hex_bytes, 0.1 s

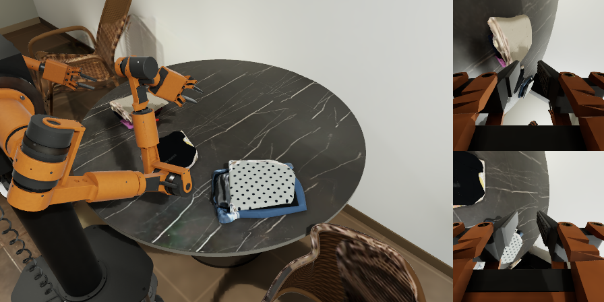R -102 690 1017, 48 66 58, 54 -74 39, 32. L -578 864 1364, 91 41 3, 38 -86 33, 29. Camera 1053, 0 68 74, 100 0 0

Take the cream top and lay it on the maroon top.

done
